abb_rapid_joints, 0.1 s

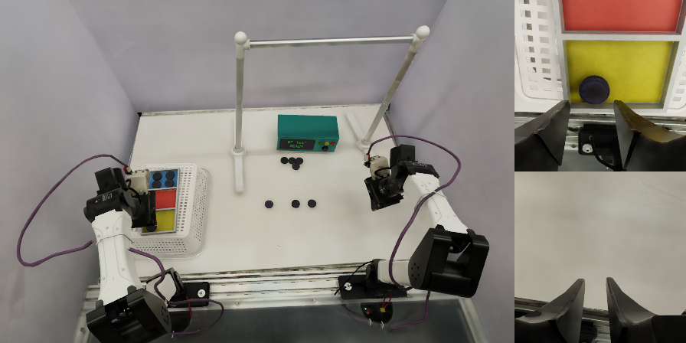R joints -12 78 56 -55 -7 -27, 234 -351 101, 23 6 -97, 26 -97 0, 22. L joints 23 62 57 -63 5 17, 191 379 154, 36 5 -93, 9 -100 -2, 40. Camera -112 48 926, 52 -1 -86, -4 -100 -1
T_ROB_R: MoveAbsJ [-12.1,77.8,55.8,-54.8,-6.6,-26.5], vmax, fine, tool0;
T_ROB_R: g_MoveTo 21.6;
T_ROB_L: MoveAbsJ [22.5,62.5,56.8,-63.4,5.2,16.8], vmax, fine, tool0;
T_ROB_L: g_MoveTo 39.5;

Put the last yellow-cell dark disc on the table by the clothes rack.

T_ROB_R: g_MoveTo 20.6;
T_ROB_L: MoveAbsJ [23.2,62.4,54.9,-62.2,7.3,18.8], vmax, fine, tool0;
T_ROB_L: g_MoveTo 39.6;
